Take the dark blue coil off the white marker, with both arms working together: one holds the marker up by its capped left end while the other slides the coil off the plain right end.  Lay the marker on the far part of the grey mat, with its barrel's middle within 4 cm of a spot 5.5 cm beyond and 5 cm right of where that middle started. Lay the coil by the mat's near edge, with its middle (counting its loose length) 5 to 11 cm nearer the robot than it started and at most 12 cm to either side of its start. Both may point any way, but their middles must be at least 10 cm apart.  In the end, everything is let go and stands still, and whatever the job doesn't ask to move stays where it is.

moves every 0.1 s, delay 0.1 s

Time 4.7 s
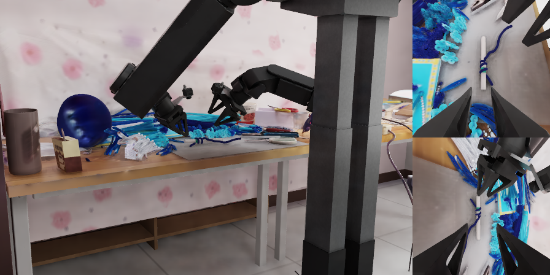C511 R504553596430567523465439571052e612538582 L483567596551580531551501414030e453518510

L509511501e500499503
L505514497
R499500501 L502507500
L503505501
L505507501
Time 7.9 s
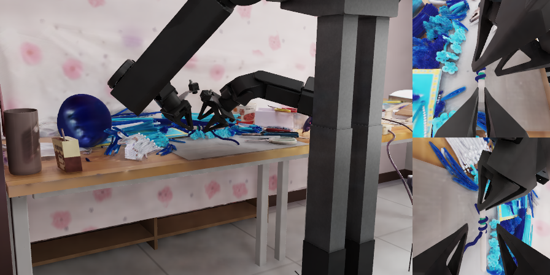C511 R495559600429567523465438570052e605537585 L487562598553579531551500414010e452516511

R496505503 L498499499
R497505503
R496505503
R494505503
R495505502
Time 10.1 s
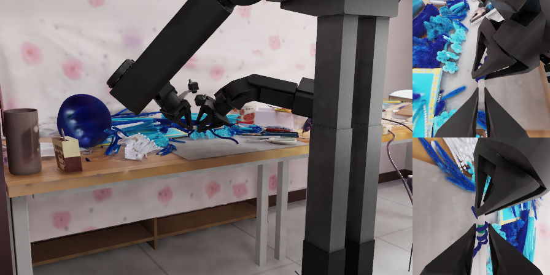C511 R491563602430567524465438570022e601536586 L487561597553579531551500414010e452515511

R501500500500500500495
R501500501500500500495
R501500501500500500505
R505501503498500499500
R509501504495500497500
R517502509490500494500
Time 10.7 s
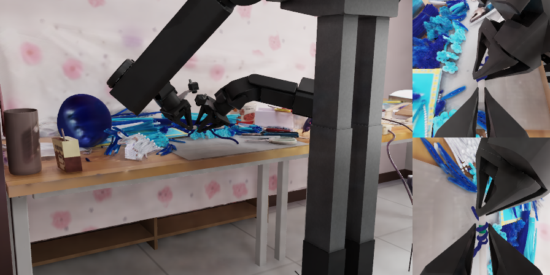C511 R492563602430568521464440571022e602536586 L487561597553579531550500414010e452515511

R522503514487499492500
R527505520486499490500 L496502501
R530508522485501489500 L493504500498498502491
R529507522485501490500 L493504500
R526505523485501490500 L498502501
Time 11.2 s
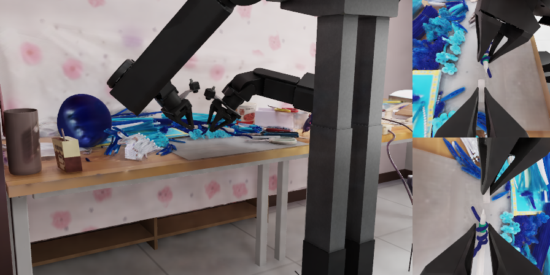C511 R504564605442581497452469582022e604532591 L487562597553579531551500414010e452515511

R526503526486502490500 L500499501
R524505524487502491500
R518507518491502493500 L501499501
R515506515492502494500 L501499501
R513503511492501495500 L501498501
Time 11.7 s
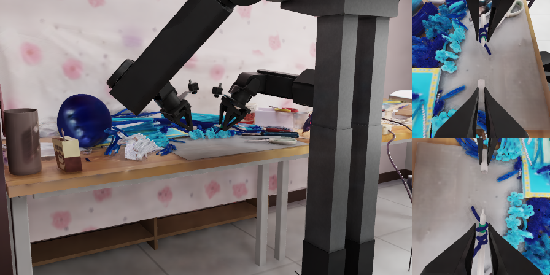C511 R513564611452585479450493586022e605527598 L487562597553579531551499414010e452515511

R513503514494501495500 L501498502
R512502512495501496500 L501498502
R510504509496501495500 L500499501
R507504506497500497500
R507502507497500497500
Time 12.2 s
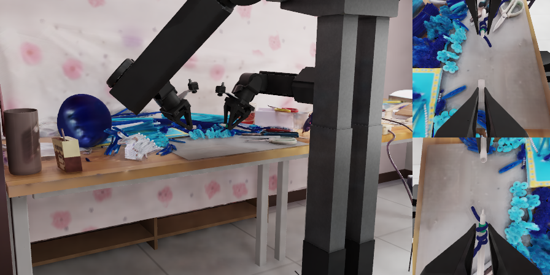C511 R517565614456586473450502586022e606524601 L487561597553579531551500414010e452515511

R509502508496501497500
R509502509496501496500
R506502508498501497500e502489510
R503502506e502492507
R504501505
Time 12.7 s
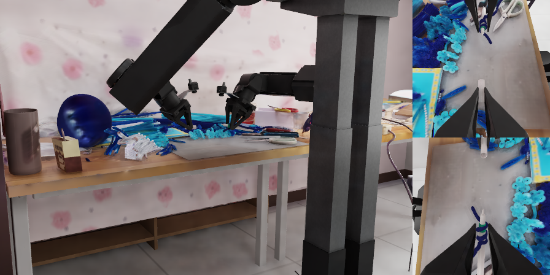C511 R519565615459585468449508586022e606522603 L487561597553579531551500414010e452515511

R502501504
R502501504
R501500504
R501500503
R501500502
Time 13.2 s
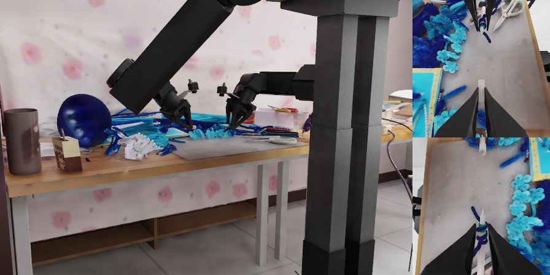C511 R519565616459586468450508586022e606521604 L487561597553579531551500414010e452515511

hold
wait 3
R496500497 L498500498
R491500495 L496500497
R479498488499499501500 L490499494
R468497482 L483499490
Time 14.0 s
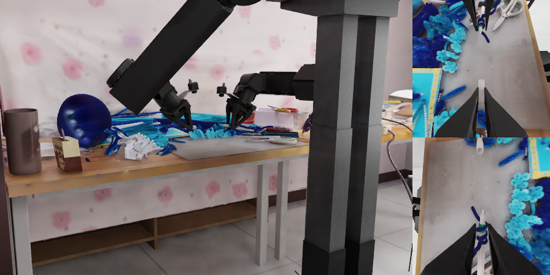C511 R519565617460586469451508587022e605521604 L487561597553579530550500413010e451515511

R457495474499498503500 L476499489
R454495470499497503500 L476498489
R470496479499498502500 L484499494
R471496481 L484498494
R470497483499499502500e477499498 L484497493e489488493
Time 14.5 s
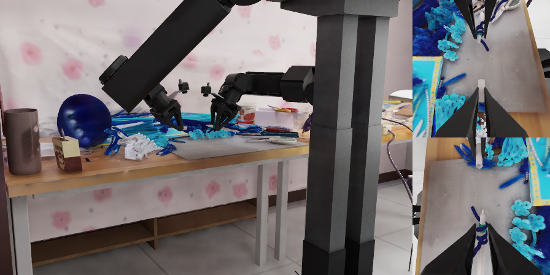C511 R505565609459586469451508587022e594522602 L480561592554579530550499413010e448512507

R469496480499498502500e477498498 L482498494e488487493
R473501481499497502500 L482500493
R479506486 L490499496
R483508486 L493500496
R486507488 L493500497
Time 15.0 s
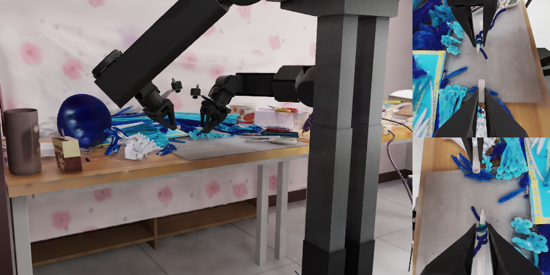C511 R496567605459585468450508586022e589522601 L474560590554579531550499414010e445509505

R490507491 L494499498
R493507492 L496499500e494491500
R493506492 L497499500e493490500
R492505491 L495499498
R492506490 L498498499
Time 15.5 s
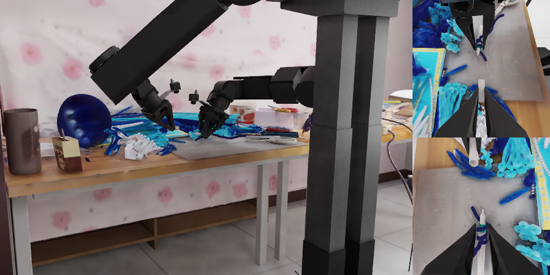C511 R496571605458585468451508587022e587522601 L473561589553579531551499414010e444507505

R491506490
R491503490
R492500490
R491498490
R491497490
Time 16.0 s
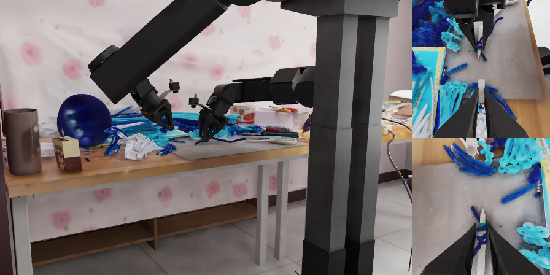C511 R496573605459585468451508587022e586522601 L473561589553579531551499414010e444507504

R491497491
R491497491
R493498492
R497500496
R500501499
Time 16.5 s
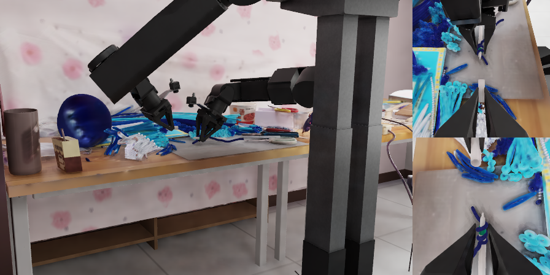C511 R494572602458585467449508586022e585522600 L473560589553579531551500414010e443507504

hold
R500500499500500500514
R500501499500500500510
R500500499500500500506
hold
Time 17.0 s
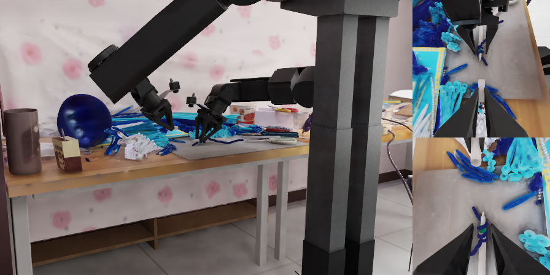C511 R494572602458585467449508586032e585522600 L473560589553579531551500414010e443507504

hold
hold
R500492500
R501484501
R510480507501500503500
R522483515503501504500
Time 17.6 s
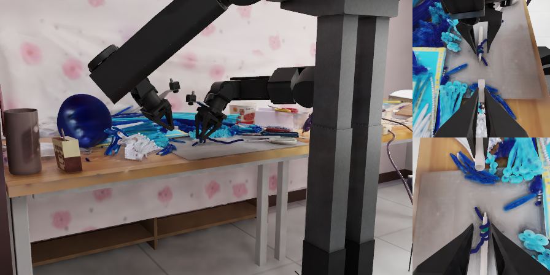C511 R493568601458584466448508585032e587522600 L473560589553579531551500414010e443507504

R533493522504502504500
R537504523504503502500
R531507518503502501500
R519503510
R514507510502501500500
